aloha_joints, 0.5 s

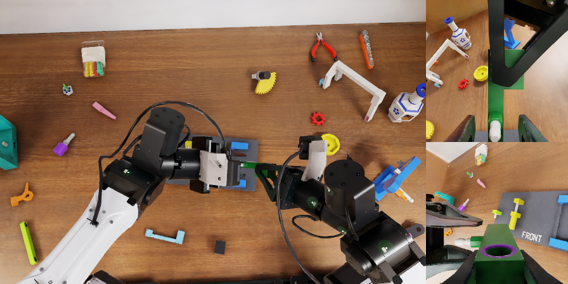R joints 29 42 41 -29 -15 42, 226 -79 250, 61 62 -49, 17 -71 -68, 28. L joints -30 74 54 -18 48 55, 241 -30 243, 8 -90 -42, -93 8 -35, 34. Camera 33 35 906, 36 -2 -93, -4 -100 1
[-0.524, 1.298, 0.946, -0.320, 0.839, 0.954, 0.36, 0.501, 0.740, 0.711, -0.504, -0.255, 0.736, 0.30]

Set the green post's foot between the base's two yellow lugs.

[-0.469, 1.275, 0.961, -0.393, 0.898, 1.020, 0.37, 0.501, 0.740, 0.711, -0.505, -0.255, 0.736, 0.15]
